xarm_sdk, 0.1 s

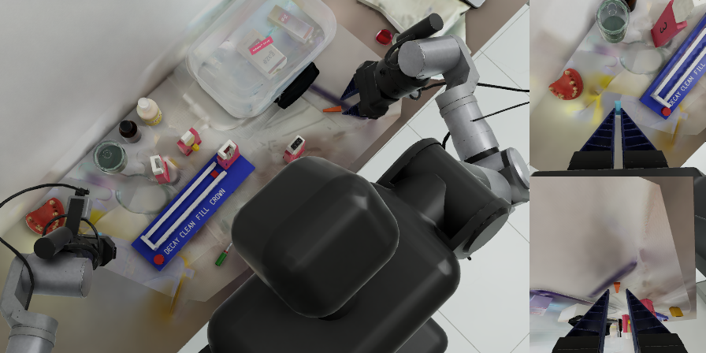R 244 -364 27, 25 34 -91, -80 60 0, 32. L 387 229 83, 23 -25 -94, -75 -66 0, 12. Camera 55 67 1439, 14 -13 -98, -69 -72 0
right.set_servo_cartesian([244.4, -364.3, 27.3, 179.7, 25.0, -126.7])
right.set_gripper_position(261)
left.set_servo_cartesian([387.5, 228.6, 83.5, -179.8, -19.9, -48.4])
left.set_gripper_position(95)

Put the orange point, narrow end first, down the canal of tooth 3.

right.set_servo_cartesian([247.4, -361.3, 21.3, 179.8, 25.2, -126.4])
right.set_gripper_position(258)
left.set_servo_cartesian([387.4, 228.6, 83.5, -179.8, -19.9, -48.5])
left.set_gripper_position(0)
